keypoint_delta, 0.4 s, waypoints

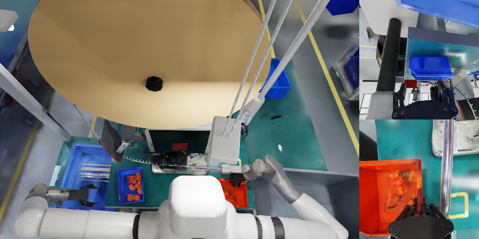R 248 1203 278, -42 91 -2, 5 4 100, 7. L -436 1165 198, 69 72 10, -20 6 98, 72. Camera 1550, -1 88 47, 100 1 0

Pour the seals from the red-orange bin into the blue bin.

R501522498507504505506503490 L500500500499500505501500496
